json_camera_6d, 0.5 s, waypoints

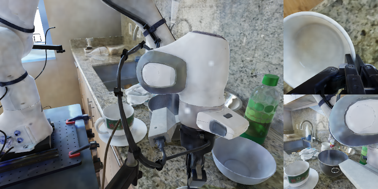R 117 219 436, -2 96 27, 13 -27 96, 7. Camera 631, 0 -89 -45
{"arm": {"position": [0.117, 0.219, 0.436], "rotation": [-0.992, -0.054, 0.115, 0.126, -0.266, 0.956], "gripper": 0.007}}

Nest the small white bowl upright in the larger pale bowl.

{"arm": {"position": [0.152, 0.134, 0.436], "rotation": [-0.992, -0.055, 0.109, 0.120, -0.267, 0.956], "gripper": 0.000}}
